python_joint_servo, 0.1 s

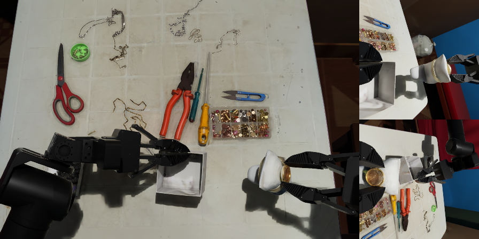R joints 46 -56 -28 -148 -34 25 49, 261 -141 192, 20 84 -50, 97 -23 1, 33. L joints 9 34 -7 -123 0 3 -70, 313 59 126, 6 -91 -42, -96 7 -28, 2. Camera 155 12 877, 29 7 -95, 2 -100 -6
right.servo_j([0.805, -0.975, -0.494, -2.582, -0.590, 0.435, 0.860])
right.gripper.move(0.033)
left.servo_j([0.165, 0.593, -0.130, -2.147, 0.001, 0.058, -1.230])
left.gripper.move(0.002)

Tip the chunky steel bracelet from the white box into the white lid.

right.gripper.move(0.000)
left.servo_j([0.418, 0.606, 0.118, -2.144, 0.002, -0.269, -1.105])
left.gripper.move(0.000)
